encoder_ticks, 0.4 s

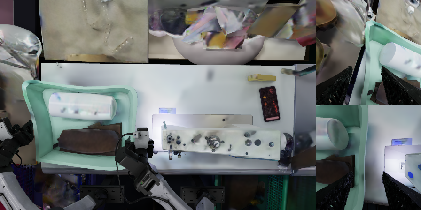R joints 52 101 80 -45 15 51, 288 62 129, 43 14 -89, 0 -99 -16, 67. L joints 51 106 86 -44 29 24, 343 527 151, 62 -2 -79, 25 -94 22, 65. Camera 462 -12 1098, -3 -1 -100, 1 -100 1
2641,3201,2956,1535,2213,2624,67,2623,3253,3028,1548,2377,2321,65

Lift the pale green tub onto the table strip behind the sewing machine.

2652,3185,2949,1571,2219,2633,66,2625,3266,3008,1577,2399,2325,65
